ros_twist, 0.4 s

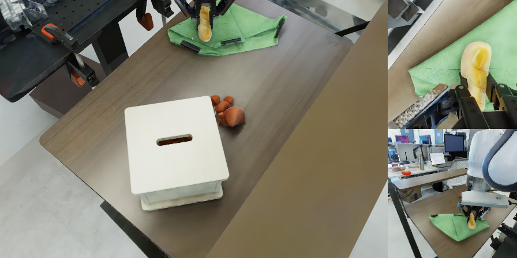R 473 150 30, 0 0 -100, 67 74 0, 27. Camera 816 -264 542, -30 33 -89, 74 67 0

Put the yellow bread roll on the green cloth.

twist: {linear: {x: 0.003, y: -0.001, z: -0.004}, angular: {x: 0.00, y: -0.01, z: 0.00}}
gripper: {position: 0.066}
